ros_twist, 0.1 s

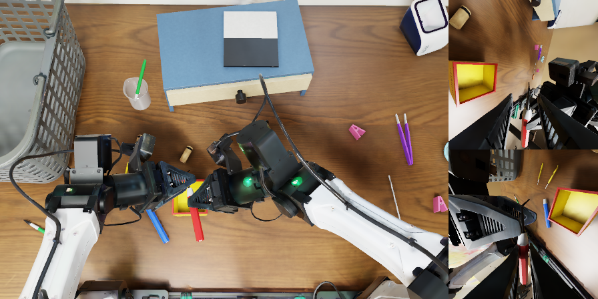R 189 92 161, -15 85 -51, 12 -49 -86, 14. L 226 113 157, 24 -83 -50, 17 -47 87, 38. Camera 33 39 898, 33 0 -94, 0 -100 0

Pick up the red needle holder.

right_twist: {linear: {x: 0.000, y: 0.000, z: 0.000}, angular: {x: 0.00, y: 0.00, z: 0.00}}
right_gripper: {position: 0.000}
left_twist: {linear: {x: 0.000, y: 0.000, z: 0.000}, angular: {x: 0.00, y: 0.00, z: 0.00}}
left_gripper: {position: 0.038}
